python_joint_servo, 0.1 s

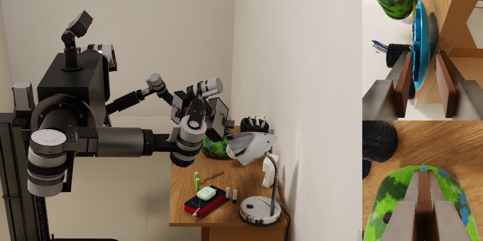R joints -9 106 18 -65 47 75 97, 560 118 100, 52 36 -78, -19 -84 -51, 0. L joints 84 69 -103 -103 -95 71 149, 431 443 12, 53 -84 -11, -12 6 -99, 18. Camera 376 -1780 1083, 0 90 -43, 100 0 0
right.servo_j([-0.161, 1.844, 0.316, -1.141, 0.813, 1.312, 1.698])
right.gripper.move(0.000)
left.servo_j([1.461, 1.201, -1.803, -1.799, -1.649, 1.238, 2.593])
left.gripper.move(0.018)

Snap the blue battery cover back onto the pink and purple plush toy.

left.gripper.move(0.000)
